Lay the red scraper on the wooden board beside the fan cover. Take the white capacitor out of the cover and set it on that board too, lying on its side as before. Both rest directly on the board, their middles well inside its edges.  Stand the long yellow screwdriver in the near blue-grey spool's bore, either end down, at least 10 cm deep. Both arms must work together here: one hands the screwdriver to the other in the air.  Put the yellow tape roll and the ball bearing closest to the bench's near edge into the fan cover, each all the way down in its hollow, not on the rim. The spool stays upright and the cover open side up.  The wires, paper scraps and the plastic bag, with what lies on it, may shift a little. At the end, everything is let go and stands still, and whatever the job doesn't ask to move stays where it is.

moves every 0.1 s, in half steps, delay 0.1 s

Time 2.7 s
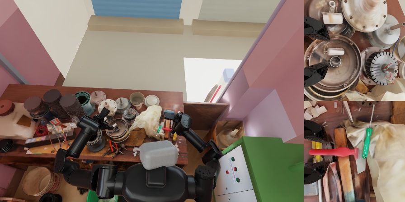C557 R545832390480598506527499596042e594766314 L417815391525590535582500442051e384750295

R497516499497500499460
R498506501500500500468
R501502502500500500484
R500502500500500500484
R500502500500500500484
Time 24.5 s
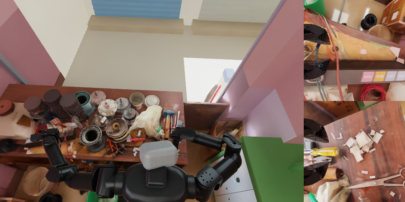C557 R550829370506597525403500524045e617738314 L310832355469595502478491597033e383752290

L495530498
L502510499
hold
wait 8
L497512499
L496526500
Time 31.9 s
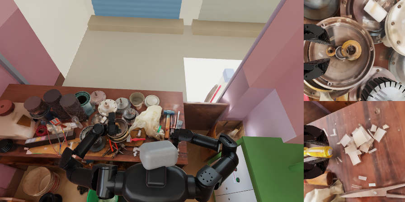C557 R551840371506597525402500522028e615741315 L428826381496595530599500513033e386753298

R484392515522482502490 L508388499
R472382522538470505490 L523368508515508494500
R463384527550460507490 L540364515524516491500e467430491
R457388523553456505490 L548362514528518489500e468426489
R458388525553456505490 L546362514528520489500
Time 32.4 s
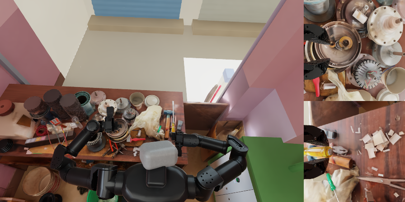C557 R544812377492583556400495493028e623734307 L436794382506591542600492503033e380741297

R446396527552456508490 L551364515528520489500
R439402532552458512490e523498459 L551362515530520489500
R419418535550458517490e510514475 L554360513529520487500
R408430540547458521490 L551360515529520487500
R391450546542460525490 L553360516531520486500
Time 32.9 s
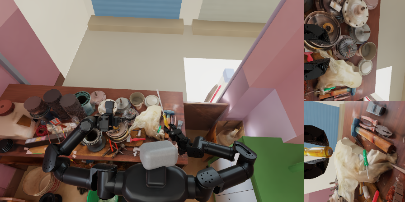C557 R525789385455547576413495452028e626734302 L449760385524577559597483482033e378732297

R384466549538464526490 L556360517531520486500
R377478549534464528490 L555368526540522481507
R378478551534464528490 L554374535548522475507
R389480551532466526490 L541406536548518475512
R395480549529468525490e406578547 L535430536546518474509
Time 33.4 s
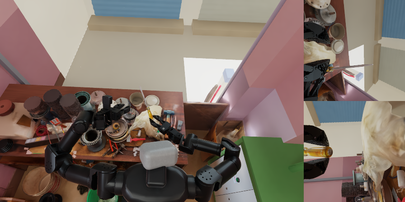C557 R493781396423508564436496423028e614747312 L462728393547545576588480457040e381737300

R420484543524478519490e415564535 L525458525533514479510
R443486535517486517490 L515470518523508483506
R472490522510494509490 L510484509512504491500
R492494512 L505496502
R502492506
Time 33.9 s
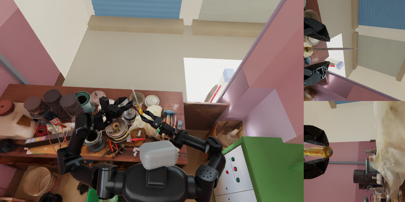C557 R480779402416492553446500416028e599758318 L466722397556525579583479448050e387752302

R502490506
R501490504
R501494502
R501496502
hold
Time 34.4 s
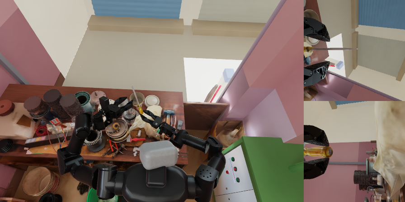C557 R481778403416491554446500416028e599758319 L466722397556525579583479448050e388752303

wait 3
L508506514499500498495
L516512530499500498495
L527518548499500498485
L533520558499502498487
L534518549499502498480
L530514538499500498486
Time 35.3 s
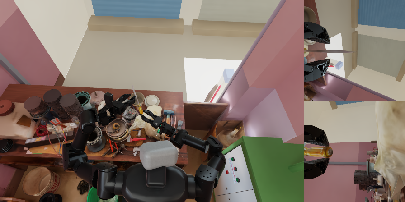C557 R481778403416491554446500416028e599758319 L471725407557525578582478448035e392753308

L518506519499500498467
L509502507499500498473
L501498504500500500482
L501498502500500500492
L500498500500500500492
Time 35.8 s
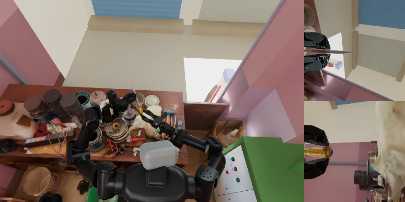C557 R481778403416491554446500416028e599758319 L474727411557525578582477448009e394754311

L500500500500500500492
hold
R501502497500498500523
R501502497500498500523
R518504487499500498521
R536508477499500498509
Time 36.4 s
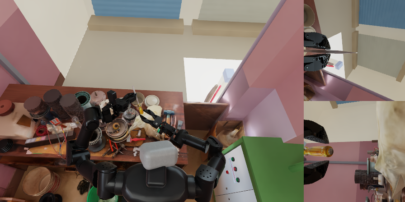C557 R481777402416490553446500416048e602757317 L474727411557525578582477448009e393754310

R568510459 L474500488501494502492
R585512444 L448500477500490504492
R595502440 L414496465498480507492
R592488439 L389496457499474509492
R571482451 L376498449500474511492
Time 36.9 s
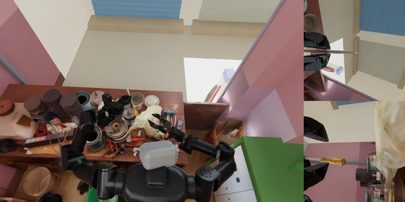C557 R502776390416491553446501416050e615752307 L459727404547528584588480458009e389753302

R551488465 L370498445498472511492
R523496481 L367498444498470511492
R508502493 L367496444500470511492
R500504496 L367496444500470511492
R501504497 L369496443500472511492
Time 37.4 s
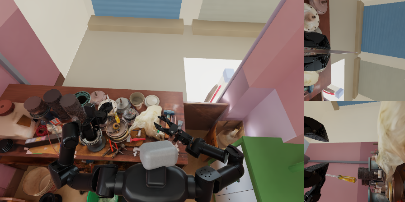C557 R508774386416491553447501416050e622747301 L427728390522534591597488481009e383754284

R501504497 L369496443498472511492e492498435
R501504497 L367496444497470510492e491492431
L367500444498470511492
L367504444497470510492
L392540460496474506492e515520449
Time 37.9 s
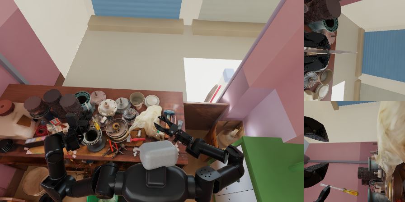C557 R508774386416491553447501415050e622747301 L398728377499537593600497502009e383756272

L416572477493478505492e527536453
L459604494488486502492
L486610509489492500492
L505614518490496497492
L503610520492496497492e546542469
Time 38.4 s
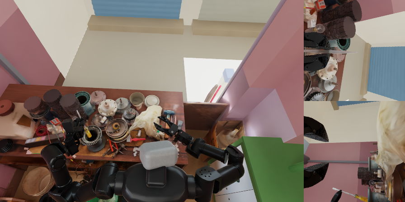C557 R508774386416491553447500415050e622747301 L383750374484544588598501518009e391766265

L506606521492498497492e530520444
L505616513487498499492
L507600512488498496492
L507580512490500497492e496488467
L502560512491500499492e484478470
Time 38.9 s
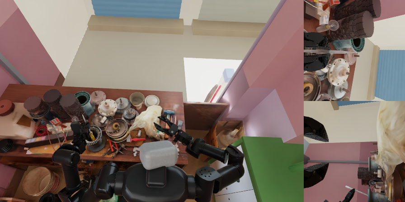C557 R508774386416491553447500415050e622747301 L382776379482551584598499522009e400773258

L501554508489500500492
L500526504
L499508503
hold
hold
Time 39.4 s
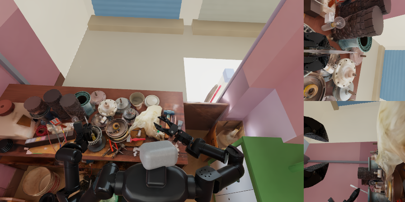C557 R508774386416491553447500415050e622747301 L382783380482555582598500522009e398771256

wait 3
L502498499500500500529
L501498497500500500529
L504484481500500500525
L508474465500500500510e495486470
L509454439e496476450
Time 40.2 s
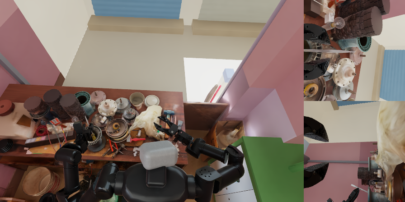C557 R508774386416491553447500415050e622747301 L384780377483554582598499521036e398769253

L512442420
L509434413
L508434414e499454425
L503448430e497448426
L498464445
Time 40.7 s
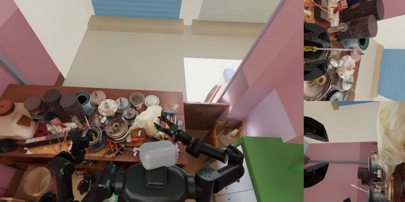C557 R508774386416491553447500415050e622747301 L388766360483554582598498521036e397763242

L497482471
L495496487
L499504496
L500504496
L499502498
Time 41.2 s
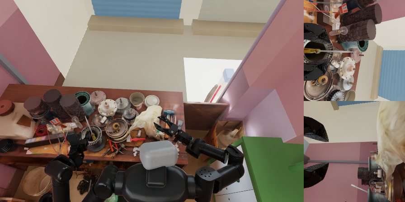C557 R508774386416491553447500415050e622747301 L388762355482554582598500522036e397759236

L499504498
L499502498
hold
hold
hold
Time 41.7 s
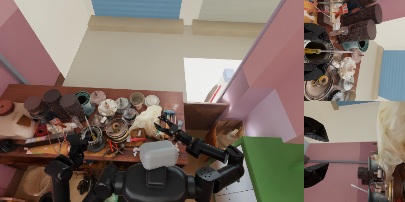C557 R508774385416491553447500415050e622747301 L388762355482554582598500522036e397759236

hold
hold
hold
hold
hold
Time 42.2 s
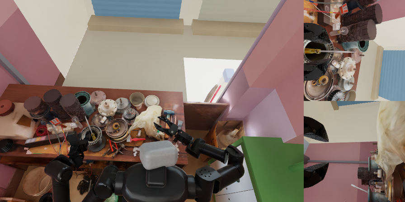C557 R508774385416491553447500415050e622747301 L388762355482554582598500522036e397759236

done
